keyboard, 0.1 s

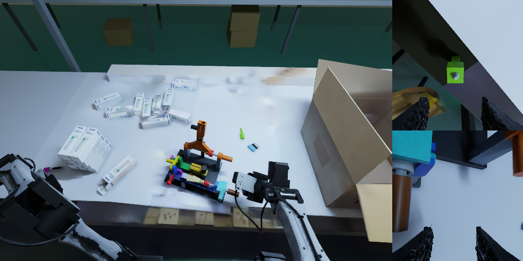R 185 754 334, -37 76 53, 29 -45 84, 38. L -554 771 283, -1 100 0, 68 0 73, 46. Camera 872, -1 78 62, 100 1 0

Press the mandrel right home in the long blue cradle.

R> d2 f1 s1 i1 j1 x1
